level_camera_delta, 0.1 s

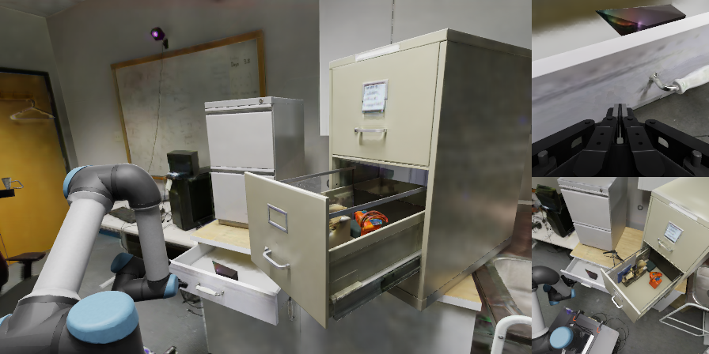R -393 684 980, 60 67 44, 59 0 -81, 1. Camera 591, -1 22 97, 100 5 0

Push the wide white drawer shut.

R503500505500500500499
